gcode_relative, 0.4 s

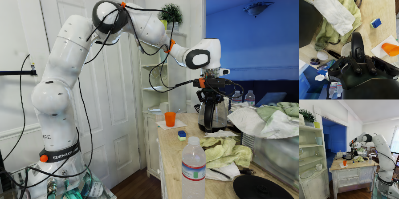R 316 634 168, -3 18 -98, -98 -19 0, 40. Camera 615 -129 385, -69 70 -21, 72 69 -5

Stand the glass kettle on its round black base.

G91 G1 X1.5 Y-0.6 Z70.1 A0.3 B0.1 C0.0 S0.4
